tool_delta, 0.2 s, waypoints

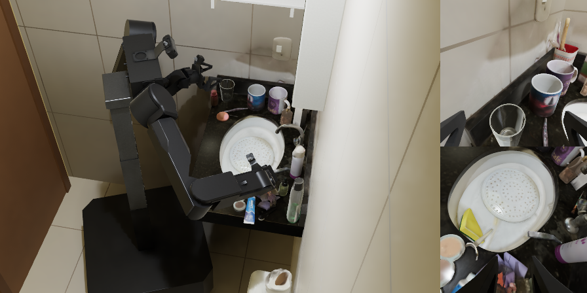R 150 1622 1297, -1 60 80, 88 -37 29, 30. L -23 1565 1800, 88 20 44, 45 0 -89, 95. Base. Camera 1755, 0 75 66, 100 0 0

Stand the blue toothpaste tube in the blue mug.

R471467464495504521501 L499500501501499501501 B500500500
